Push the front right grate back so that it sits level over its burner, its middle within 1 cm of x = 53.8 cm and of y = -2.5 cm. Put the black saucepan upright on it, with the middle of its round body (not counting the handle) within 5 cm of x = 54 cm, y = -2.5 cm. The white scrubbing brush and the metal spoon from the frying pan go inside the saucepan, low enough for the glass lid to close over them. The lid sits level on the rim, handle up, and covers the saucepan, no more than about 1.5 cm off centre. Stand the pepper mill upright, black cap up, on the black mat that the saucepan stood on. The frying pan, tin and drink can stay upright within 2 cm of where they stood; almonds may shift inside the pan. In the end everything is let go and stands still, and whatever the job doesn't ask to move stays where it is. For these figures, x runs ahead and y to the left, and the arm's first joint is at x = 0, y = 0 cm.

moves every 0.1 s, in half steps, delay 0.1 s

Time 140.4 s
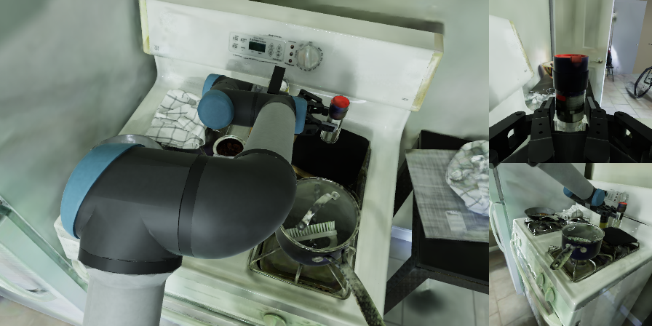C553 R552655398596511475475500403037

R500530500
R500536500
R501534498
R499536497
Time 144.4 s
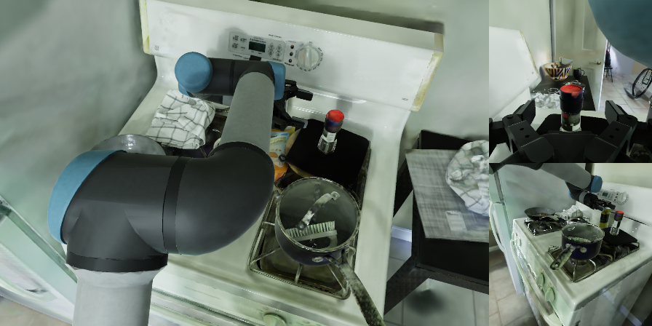C553 R539649401596511475475499403085

hold
hold
hold
hold
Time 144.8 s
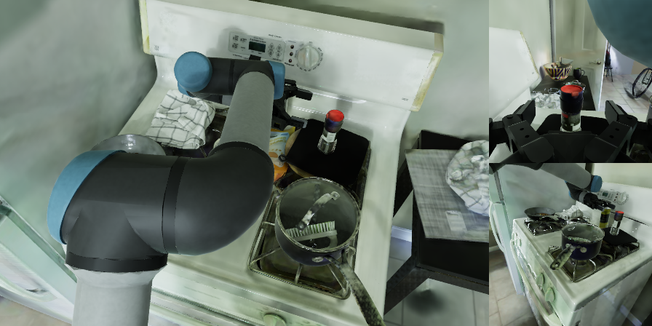C553 R538649401596511475475500403085

hold
hold
hold
hold
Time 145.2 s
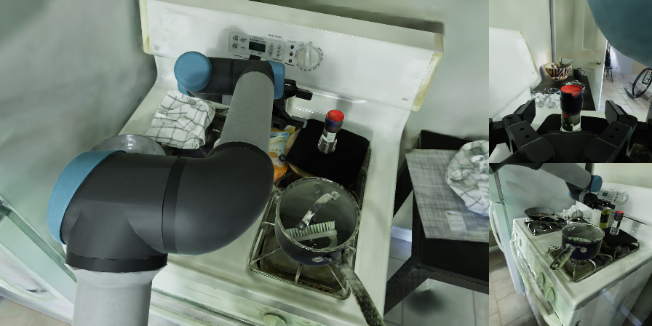C553 R538649401596511475475500403085

hold
hold
hold
hold
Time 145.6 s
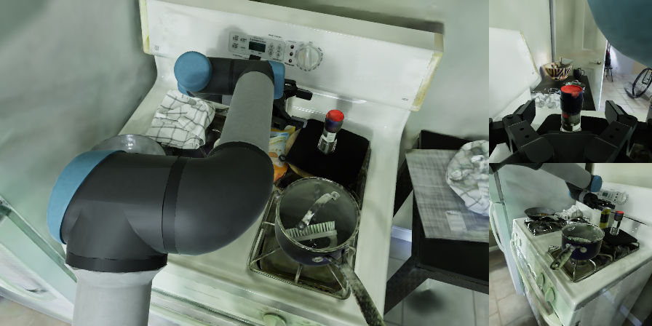C553 R538649401596511475475500403085

done
